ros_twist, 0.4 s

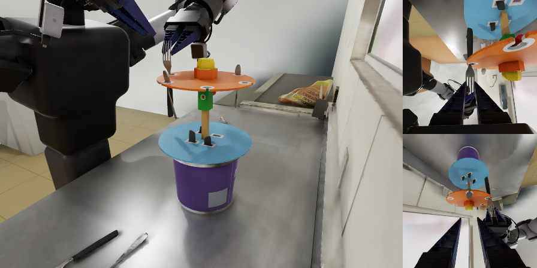R 363 -111 416, 36 61 -71, -87 49 -2, 40. L 331 7 372, -4 -82 -57, 100 -4 -1, 23. Camera 666 -477 424, -42 81 -41, 89 46 0

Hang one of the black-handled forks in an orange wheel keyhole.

right_twist: {linear: {x: 0.000, y: 0.000, z: 0.000}, angular: {x: 0.00, y: 0.00, z: 0.00}}
right_gripper: {position: 0.040}
left_twist: {linear: {x: 0.014, y: 0.000, z: -0.002}, angular: {x: 0.00, y: 0.00, z: 0.00}}
left_gripper: {position: 0.000}
